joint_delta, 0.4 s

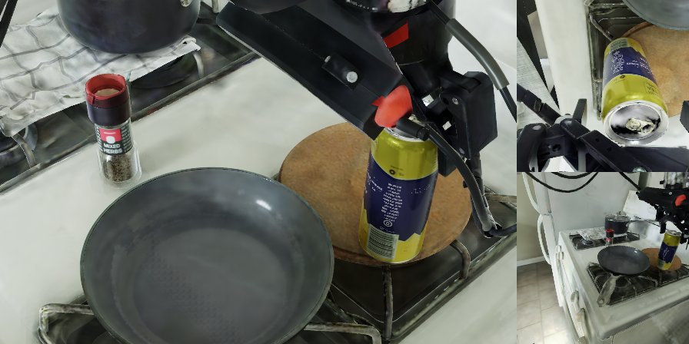R joints -9 16 -6 -95 1 126 -1, 684 -176 175, 23 -7 -97, 25 97 -1, 88. Camera 234 -371 597, 57 43 -69, 60 -80 0

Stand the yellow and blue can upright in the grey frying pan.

R499511501485503536499500
